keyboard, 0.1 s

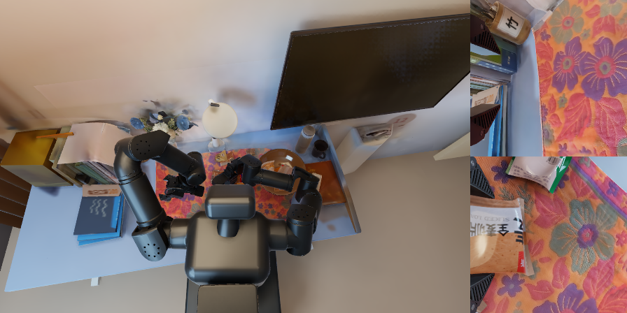R -84 1275 450, -28 92 -27, -70 0 72, 93. L -354 1104 423, -63 71 31, -22 23 -95, 67. Camera 1282, -1 88 47, 100 1 0

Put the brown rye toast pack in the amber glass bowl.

R> a1 r1 x6
